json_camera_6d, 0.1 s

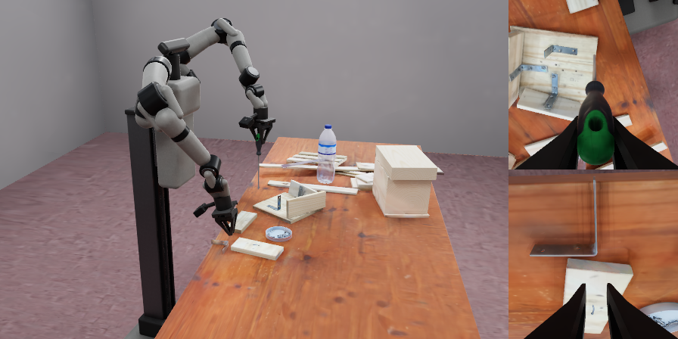R -81 212 1719, 22 93 29, 23 -34 91, 17. L 24 -113 1953, 0 94 34, -79 -21 58, 24. Camera 847, 0 -94 -34
{"right": {"position": [-0.081, 0.212, 1.719], "rotation": [-0.948, 0.132, 0.290, 0.231, -0.340, 0.911], "gripper": 0.017}, "left": {"position": [0.024, -0.113, 1.953], "rotation": [-0.617, 0.268, -0.740, -0.787, -0.214, 0.579], "gripper": 0.024}}

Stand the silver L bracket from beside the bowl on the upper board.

{"right": {"position": [-0.097, 0.212, 1.724], "rotation": [-0.939, 0.176, 0.294, 0.224, -0.336, 0.915], "gripper": 0.018}, "left": {"position": [0.024, -0.113, 1.953], "rotation": [-0.615, 0.269, -0.741, -0.788, -0.213, 0.577], "gripper": 0.013}}
